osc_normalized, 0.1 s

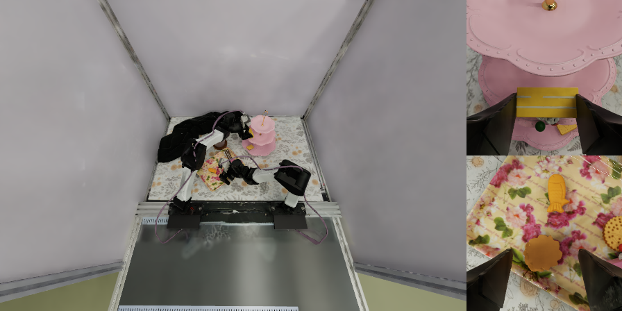R 206 82 60, 30 81 -51, 94 -35 0, 75. L 472 -98 155, 22 -93 -28, -97 -24 3, 61. Camera -168 3 961, 49 2 -87, 0 -100 -2

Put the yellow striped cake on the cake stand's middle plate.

[0.000, 0.000, 0.000, 0.000, 0.000, 0.000, -0.72, 0.009, -0.022, -0.007, 0.000, 0.000, 0.000, -0.25]
